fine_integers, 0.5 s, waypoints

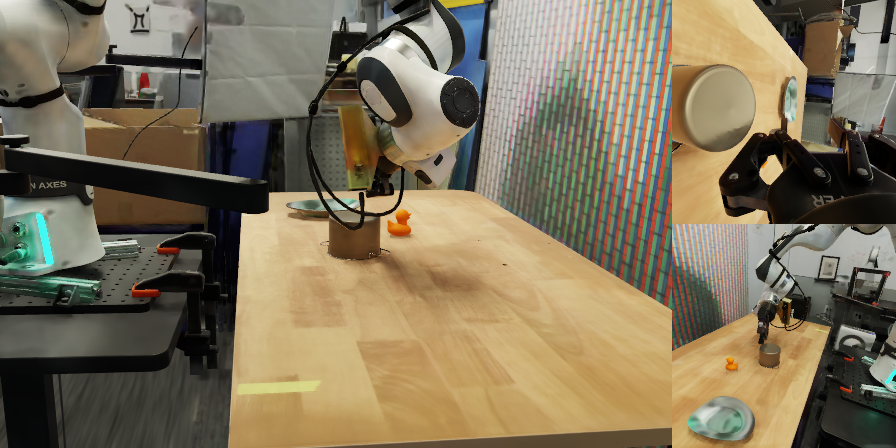R 482 192 141, -34 85 -41, -11 40 91, 55. Camera 384 -1047 339, 4 97 -23, 100 -4 1
48203,19244,14051,4062,-24269,-15611,5487

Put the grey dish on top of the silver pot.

42503,27647,14247,429,-26766,-15710,4173
